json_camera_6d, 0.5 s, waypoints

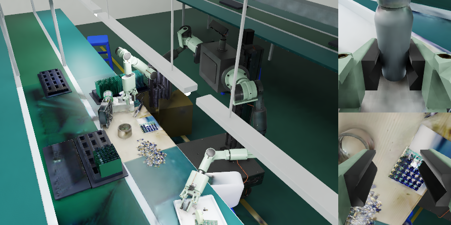R -261 -77 2019, 0 82 57, 61 -45 65, 42. L 80 485 1519, -46 78 -43, -87 -28 42, 21. Camera 1282, 0 -83 -56
{"right": {"position": [-0.261, -0.077, 2.019], "rotation": [-0.789, -0.347, 0.508, 0.615, -0.449, 0.648], "gripper": 0.042}, "left": {"position": [0.080, 0.485, 1.519], "rotation": [-0.204, -0.558, -0.804, -0.865, -0.282, 0.415], "gripper": 0.021}}

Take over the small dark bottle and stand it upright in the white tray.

{"right": {"position": [-0.261, -0.076, 2.019], "rotation": [-0.788, -0.347, 0.508, 0.615, -0.449, 0.648], "gripper": 0.043}, "left": {"position": [0.080, 0.487, 1.521], "rotation": [-0.208, -0.549, -0.810, -0.869, -0.277, 0.411], "gripper": 0.014}}
